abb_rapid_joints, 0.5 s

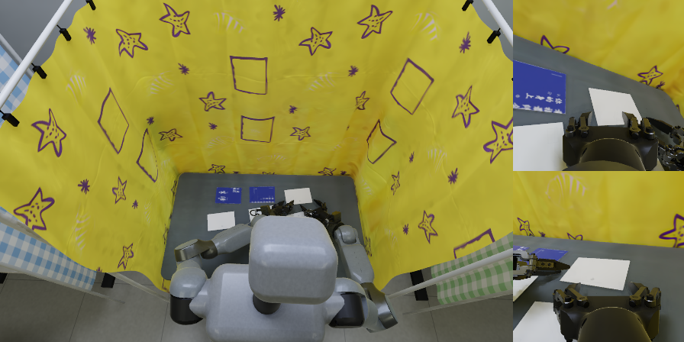R joints -63 56 17 78 31 -10 -25, 561 -227 17, 74 48 -47, 47 -87 -15, 89. L joints 29 -74 41 -72 -82 -2 -25, 561 -121 28, 71 -47 -52, -16 -83 53, 59. Camera -106 15 1444, 52 2 -86, 4 -100 -1
T_ROB_R: MoveAbsJ [-63.3,56.0,17.1,77.5,30.8,-9.8,-25.1], vmax, fine, tool0;
T_ROB_R: g_MoveTo 88.7;
T_ROB_L: MoveAbsJ [29.3,-73.7,40.7,-72.3,-81.6,-1.5,-25.2], vmax, fine, tool0;
T_ROB_L: g_MoveTo 59.1;

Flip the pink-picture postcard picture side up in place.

T_ROB_R: MoveAbsJ [-62.7,56.6,16.6,75.8,30.4,-8.6,-25.4], vmax, fine, tool0;
T_ROB_R: g_MoveTo 89.2;
T_ROB_L: MoveAbsJ [29.5,-74.4,41.0,-70.6,-81.3,-2.1,-24.2], vmax, fine, tool0;
T_ROB_L: g_MoveTo 59.9;
